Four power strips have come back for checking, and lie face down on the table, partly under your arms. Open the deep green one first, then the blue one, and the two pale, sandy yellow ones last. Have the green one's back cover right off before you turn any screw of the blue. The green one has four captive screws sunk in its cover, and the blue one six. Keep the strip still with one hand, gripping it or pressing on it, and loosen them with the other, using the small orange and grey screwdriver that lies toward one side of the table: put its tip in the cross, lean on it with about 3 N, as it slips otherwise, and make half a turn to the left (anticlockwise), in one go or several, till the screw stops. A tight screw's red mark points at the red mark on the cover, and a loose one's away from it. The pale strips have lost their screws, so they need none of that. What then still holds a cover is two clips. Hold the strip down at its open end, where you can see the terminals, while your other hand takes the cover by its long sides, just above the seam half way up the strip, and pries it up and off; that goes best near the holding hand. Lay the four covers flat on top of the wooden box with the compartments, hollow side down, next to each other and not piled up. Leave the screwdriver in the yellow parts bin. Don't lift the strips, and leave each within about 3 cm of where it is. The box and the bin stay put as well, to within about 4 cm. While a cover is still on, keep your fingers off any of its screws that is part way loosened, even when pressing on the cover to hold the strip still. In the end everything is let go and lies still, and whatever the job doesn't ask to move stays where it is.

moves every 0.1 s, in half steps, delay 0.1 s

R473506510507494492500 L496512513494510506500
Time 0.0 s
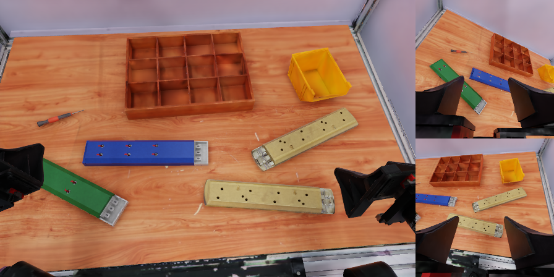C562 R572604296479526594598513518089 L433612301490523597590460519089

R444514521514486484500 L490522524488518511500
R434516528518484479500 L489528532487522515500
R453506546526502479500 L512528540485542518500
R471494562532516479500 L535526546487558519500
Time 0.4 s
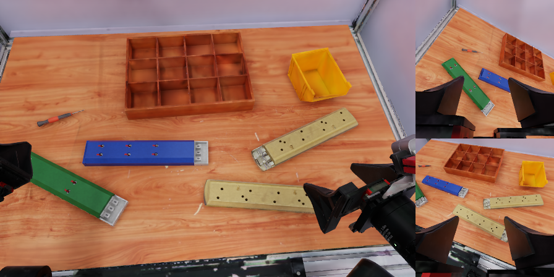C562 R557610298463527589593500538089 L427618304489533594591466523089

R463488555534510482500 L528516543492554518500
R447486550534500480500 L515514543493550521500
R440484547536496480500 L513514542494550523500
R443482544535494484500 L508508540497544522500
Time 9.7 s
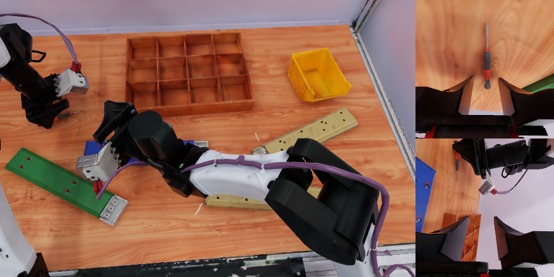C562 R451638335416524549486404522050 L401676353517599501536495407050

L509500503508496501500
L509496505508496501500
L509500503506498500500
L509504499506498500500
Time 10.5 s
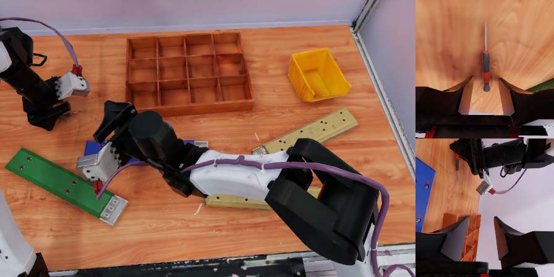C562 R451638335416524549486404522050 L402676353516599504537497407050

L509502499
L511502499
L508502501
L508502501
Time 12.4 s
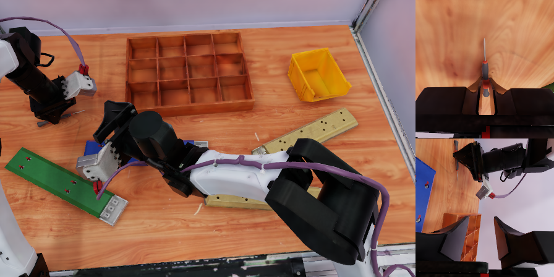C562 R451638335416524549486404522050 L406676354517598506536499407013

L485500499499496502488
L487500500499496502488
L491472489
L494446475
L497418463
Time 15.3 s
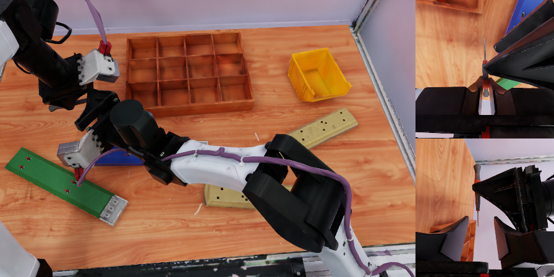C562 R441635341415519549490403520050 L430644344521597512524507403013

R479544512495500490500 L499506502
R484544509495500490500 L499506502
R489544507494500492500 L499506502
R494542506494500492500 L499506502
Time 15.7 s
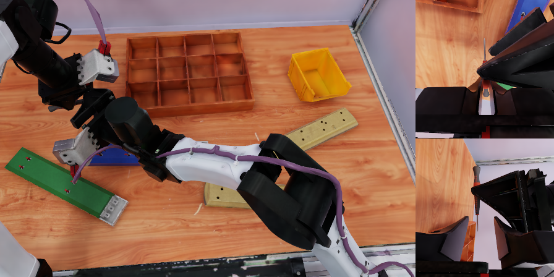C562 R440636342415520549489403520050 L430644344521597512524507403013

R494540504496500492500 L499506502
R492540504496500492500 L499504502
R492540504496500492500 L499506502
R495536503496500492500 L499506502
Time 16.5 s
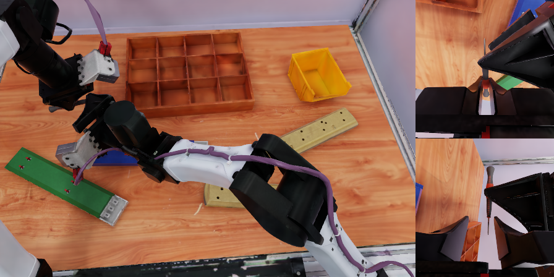C562 R439642343416524549486404522050 L430645344521597511524506403013

R499492502
R498494499
hold
hold
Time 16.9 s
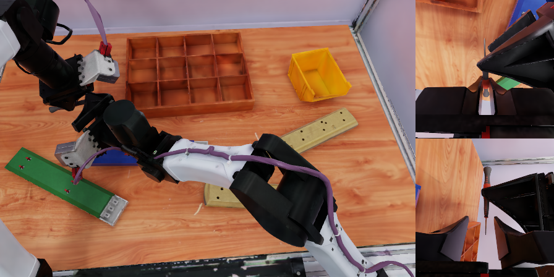C562 R439641343416523549486403522050 L430645344521597511524506403013

hold
R490490505500500500488
R478484509500500500488
R475486513500500500492
R479502512
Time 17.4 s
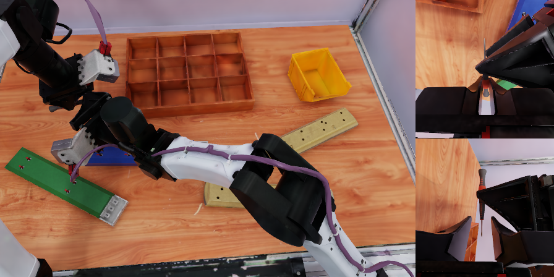C562 R436638345416522549488403521039 L429644345520597512525507403013

R487516506 L503502497
R488514504 L508502496
R489510503 L508502496
R491506501 L505502497
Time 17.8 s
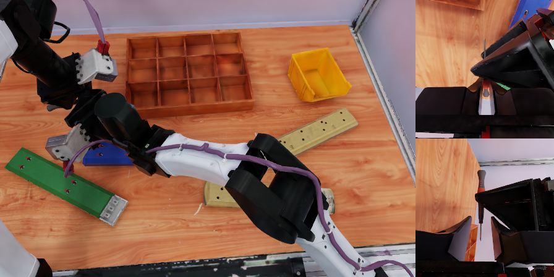C562 R434639346416523549486403522039 L428644345520597513525507403013

R494504500 L505502497
R496500499 L505502497
L505502497
L505502497
L505502497
L505502497
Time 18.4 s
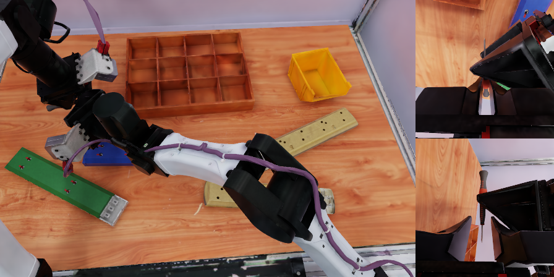C562 R434640346416524549486404522039 L428644345520597513525507403013

L505502497
L505502497
R499498497 L503502497
R499496497 L503502497
R499496497 L503502497
R499498497 L503502497
R498496499 L503502497
R498496499
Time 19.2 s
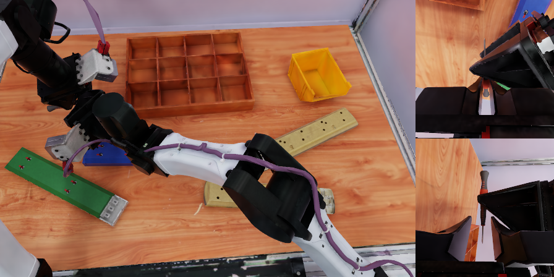C562 R434641346416524549485404523039 L429645344520597512525507403013

R498494499
R498494499
R498492499
R498492499
R498492499
R498492499
R498494499
R498492499
R498494499
R498494499
R494492498
R489490496
R489490496
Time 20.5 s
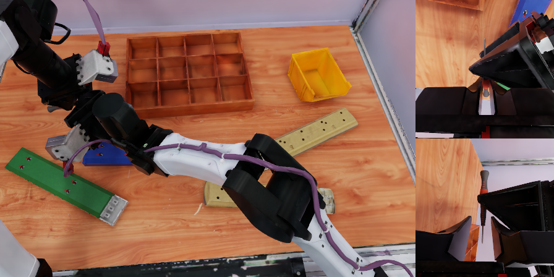C562 R434641346416525549485404523039 L429645345520597512525507403013

R489490494
R490490492 L501498496
R490490492 L501498496
R490490492 L502498494
R490490492 L501498496
R492490493 L502498494
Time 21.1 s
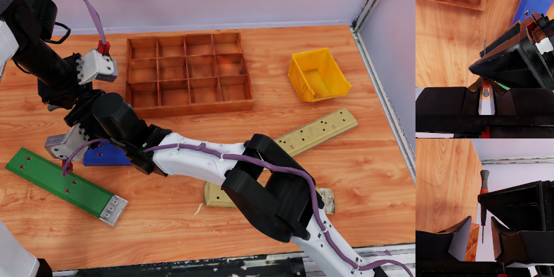C562 R434641347417525550485404523039 L429645345520597513525508403013

R492490493 L502498494
R491488491 L502498494
R491488489 L502498494
R491488489 L502498494
R491488489 L502498494
R491488489 L502498494
R491488489 L502498494
R491488489 L501498496
R491488489 L502500494
R491488489 L501498496
R491488489 L501498496
R487482483 L501498496
R484476478503494503500 L502498494
R484476478503494503500 L501500496
R484476478503494503500 L501498496
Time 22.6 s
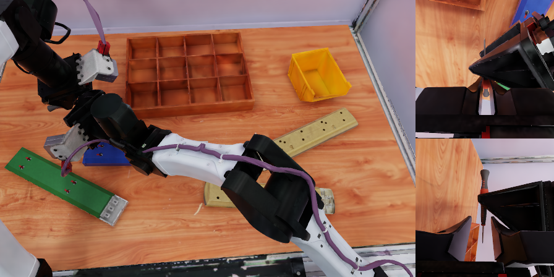C562 R434641347418525551485404523039 L429645345520597513525507403013

R484476478503492505500 L503498497
R484476478503492505500 L503498497
R484476478503492505500 L503498497
R484476478501492504500
R484476478501492504500
R484476478503492505500
R488480479509492505492
R492484478513494506492 L503498497
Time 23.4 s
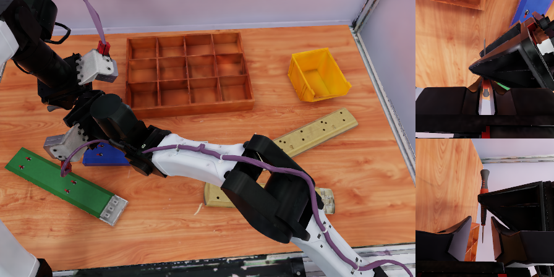C562 R434641346418525551485404523037 L429645345520597512525507403013

R498488480518494508494
R504496480521496507500
R503496484531496508500 L501498504
R501494485539496511500 L499498508
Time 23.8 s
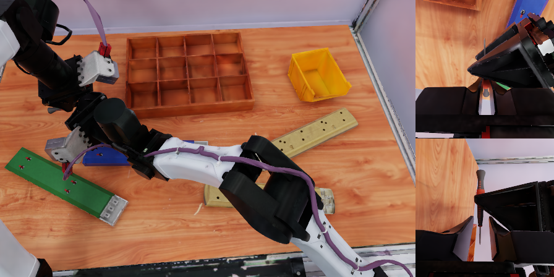C562 R435640346416516553490401514031 L429645343520597510524505403013

R496496488540496511500 L495498509
R494498487540496511500 L495498509
R494500485528496505500 L495498509
R495504484519496500500 L495498509
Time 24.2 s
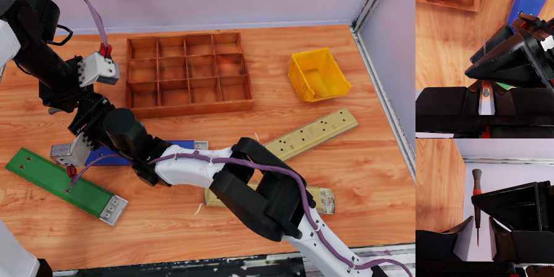C562 R434639346416502554496400499031 L430645343521597510524504403013

R496508482509496497500 L495498509
R496510482508494496500 L495498509
R496510482506494496500 L495498509
R496510482505494497500 L495498509
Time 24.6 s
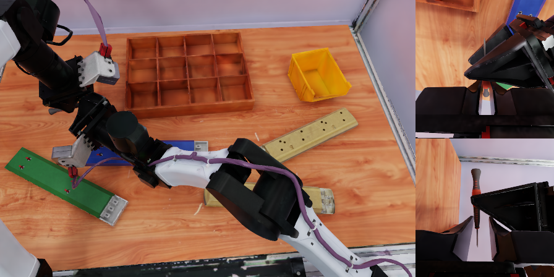C562 R435639346416501555496400495031 L430645343521597510524504403013

R496510482503494497500 L495498509
R495512484501494496500 L496498507
R494512487499496496500 L496498507
R494510492 L496498505
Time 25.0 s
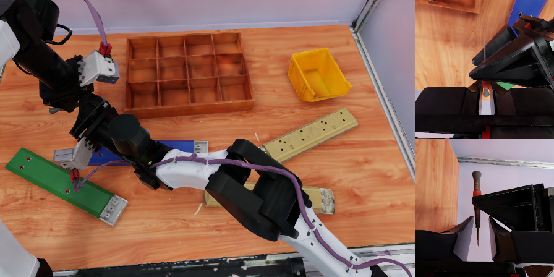C562 R434639344416499554496400493031 L430645344522597511524505403013

R496508494 L497498503
R497508497 L497498503
R499508497
R499508497
R499508497
R498506499
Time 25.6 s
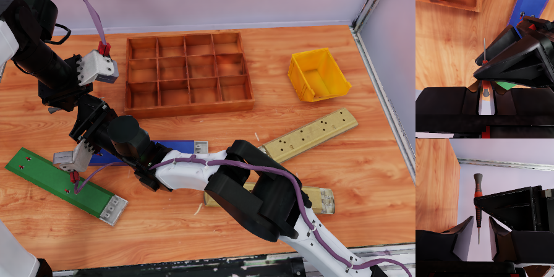C562 R434640343415500553496400493031 L429645344521597511525506403013

R499504502
R501504503
R503500505
R504500506
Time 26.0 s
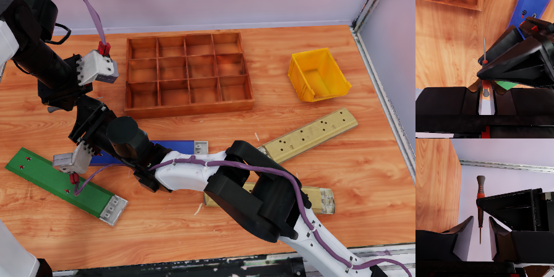C562 R434641343415501552495400493031 L429645344520597512525506403013

R504498506
R504498506
R504498506
R504496506
R504496506 L501502496
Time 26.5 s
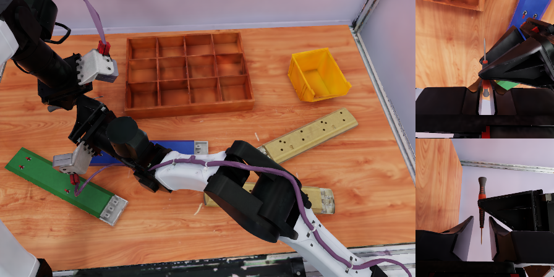C562 R433641343414501552494400494031 L429645345521597512525507403013

R504496506 L501502496
R504496506 L501502496
R504496506499502502469 L501502496
R504496506499502502469 L501502496
R504496506499502502480 L499502496
R506498508498502499491 L499502496
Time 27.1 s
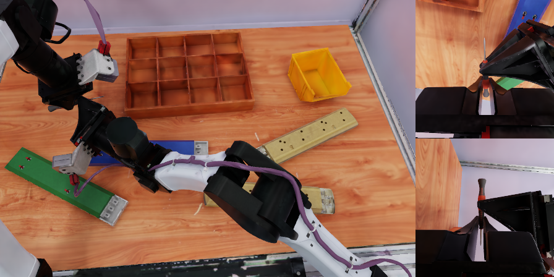C562 R433641342414501552495400493010 L429645344521597512525507403013

R504500508498502499491 L499502496
R504498506500500500491 L499502496
R504500506 L499502496498500499514
R504500506 L499502496498500499512
R504500506 L499502496498500499511
R504496506 L497502497
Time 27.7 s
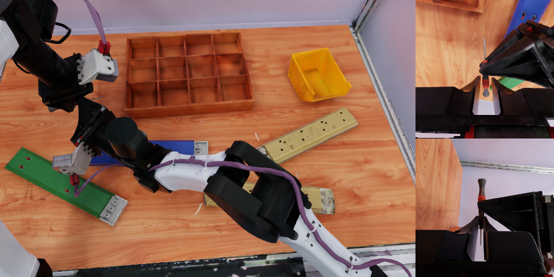C562 R433641342414502552494400494010 L429645344521597512525507403024

R504496506 L497502497
R503496503 L497502497
R502496501487498508491 L497500497502502488506
R502498501473494516491 L499500497504504476506
R503500499461492521491 L501500498507506466514
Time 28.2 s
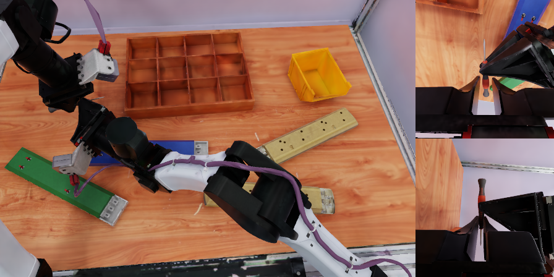C562 R433641342414502551496400498010 L430645344525596512524505403029

R504498499454490523491 L497498497509506461511
R508494503452490524491 L501492503512508458508
R510492508451490526491 L506488506515508454500
R510496508451490526491 L511488506515510454500
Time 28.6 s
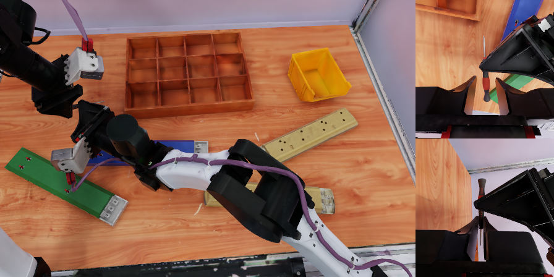C562 R434640343411503546508403522010 L429646344544589513525502403040

R509502505449488525491 L511490504515510454500
R506506500448488523491 L511488504518510453500
R504504499447486525491 L511488504516510453500
R505500497449488525491 L509490503516510453500
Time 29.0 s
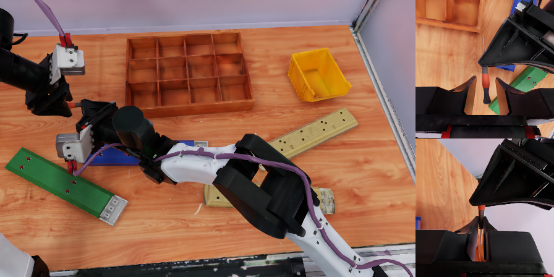C562 R435641344409503541516411542010 L429645344560579516524502403040

R506498500449488525491 L511490504516510453500
R508496501449488525491 L513498500512510451500
R506494500449488525491 L515506494507510448500
R506492500464490520491 L513512492501508460500
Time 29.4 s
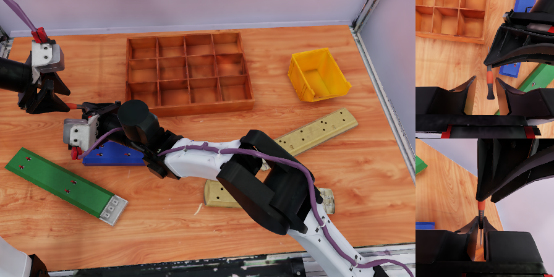C562 R436642345407502536523426563010 L429643346574564521521507403040

R504488499478494514491 L513510492499506470500
R503486499491496509491 L513506492499504483500
R503484499496498505491 L511504493498502487500
R504484501 L507508492497500491500
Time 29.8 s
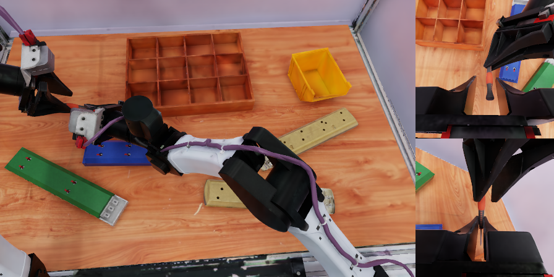C562 R437642346406502533524434571010 L430643346580557520520507402040

R503482503 L505508491495500490500
R505484504 L503510492494500492500
R504486506 L499508496496500494500
R503492505 L499506497
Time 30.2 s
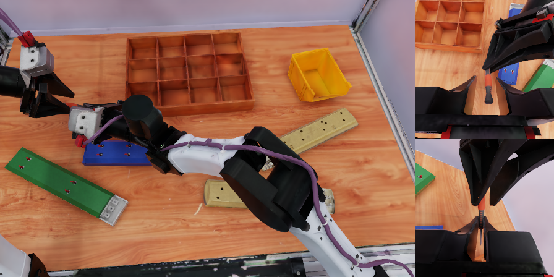C562 R437640346406501533524434571010 L431644345582554519520505402040

R501498503
R499500502
hold
hold
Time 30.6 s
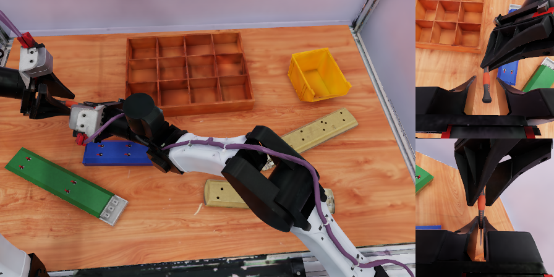C562 R437640346406501534525434571010 L431645345582554519520504402040

L500506500500498506500
L502510501500498513500
L504512501500498513500
L504506506502498513500
L502498507504500514500
L500496506504500512500
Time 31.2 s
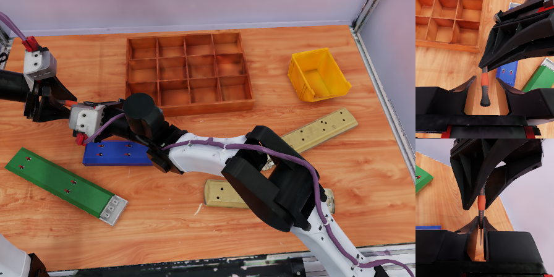C562 R437640346406501534525434571010 L432647344582554518521501402040

L496492505506500513500
L494492504506500513500
L497492503504500512500
L495492503504500512500
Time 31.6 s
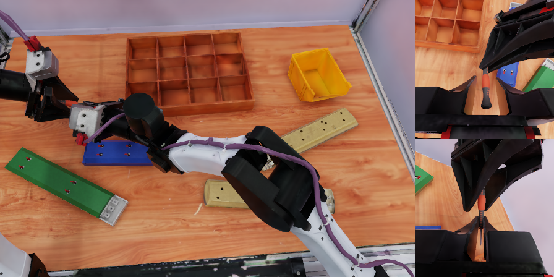C562 R437640346406501534525434571010 L432647345582555518521502402040

L497492501505500510500
L497492501504500508500
L497496501
hold
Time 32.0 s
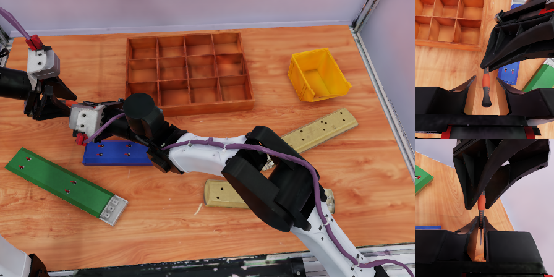C562 R437640346406501534525434571010 L431646345579558520521505402040

L499504502
hold
hold
L502502501500500500460
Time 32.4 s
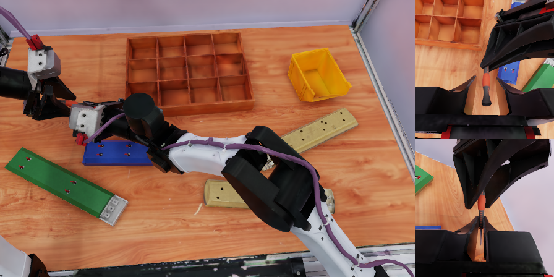C562 R437640346406501534525434571010 L431646345579559520521505402040

L502502501500500500460
L502502501500500500473
L499502502501500498488
L499502502501500498488
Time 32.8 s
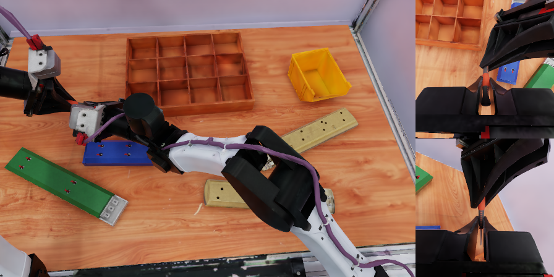C562 R437640346406501534525434571010 L431646345579559520521505402013

L499502502501500498488
R500500500500500500531
R500500500500500500531
R500502500500500500527
R501506498
R501508498
